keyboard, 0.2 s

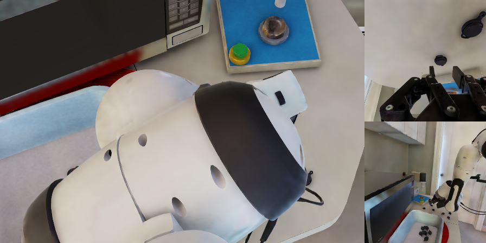R 149 921 538, 29 76 58, -90 1 43, 37. Camera 954, 0 88 47, 100 0 0

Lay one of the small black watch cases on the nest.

> d1 f5 w2
